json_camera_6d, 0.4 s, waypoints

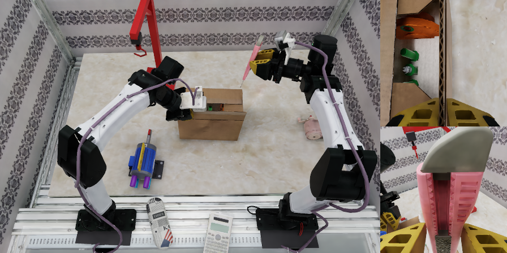R 194 -198 801, -89 -29 34, 44 -70 56, 29. L 2 -42 888, 55 33 76, -5 93 -37, 3. Camera 956, -2 -49 -87
{"right": {"position": [0.194, -0.198, 0.801], "rotation": [-0.073, -0.654, -0.753, 0.442, -0.698, 0.564], "gripper": 0.029}, "left": {"position": [0.002, -0.042, 0.888], "rotation": [0.831, -0.168, -0.531, -0.048, 0.928, -0.369], "gripper": 0.003}}

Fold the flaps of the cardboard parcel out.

{"right": {"position": [0.194, -0.197, 0.801], "rotation": [-0.073, -0.654, -0.753, 0.441, -0.698, 0.564], "gripper": 0.000}, "left": {"position": [0.010, -0.032, 0.879], "rotation": [0.800, -0.163, -0.577, -0.105, 0.909, -0.403], "gripper": 0.000}}
